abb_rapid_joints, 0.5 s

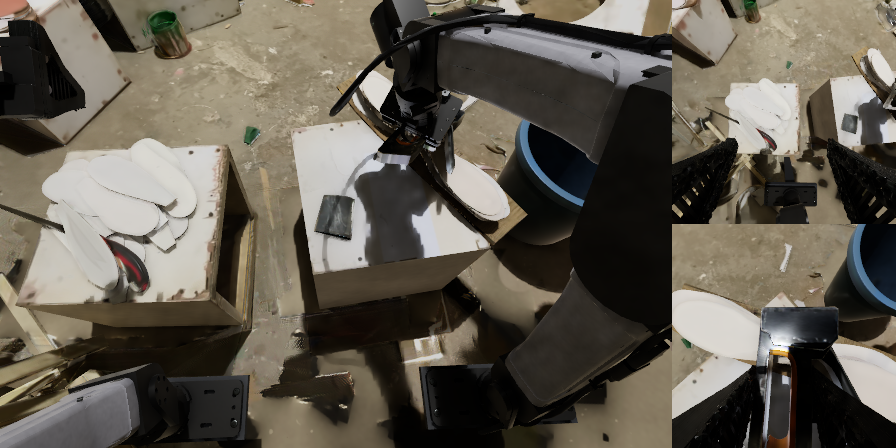R joints 19 109 81 -44 23 50, 418 -159 83, 38 -28 -88, -58 -81 2, 53. L joints 13 76 98 -84 7 10, 274 274 307, 47 -1 -88, 1 -100 1, 94. Camera 43 7 545, 39 -3 -92, -4 -100 2
T_ROB_R: MoveAbsJ [18.7,109.5,81.1,-44.4,22.6,49.8], vmax, fine, tool0;
T_ROB_R: g_MoveTo 52.9;
T_ROB_L: MoveAbsJ [12.7,76.5,98.4,-83.9,6.6,9.8], vmax, fine, tool0;
T_ROB_L: g_MoveTo 94.0;

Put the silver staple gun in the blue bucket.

T_ROB_R: MoveAbsJ [9.0,103.4,78.9,-38.1,20.5,44.8], vmax, fine, tool0;
T_ROB_R: g_MoveTo 11.6;
